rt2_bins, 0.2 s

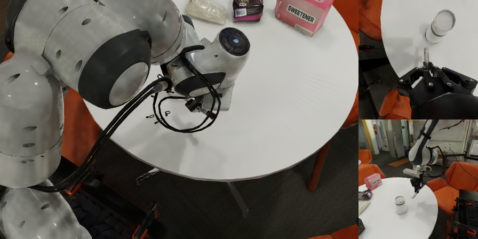R 505 -56 110, 5 23 -97, 97 -25 -1, 16. Camera -85 -378 1162, 42 28 -86, 56 -83 0

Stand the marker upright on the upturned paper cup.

0 138 143 145 93 135 152 255
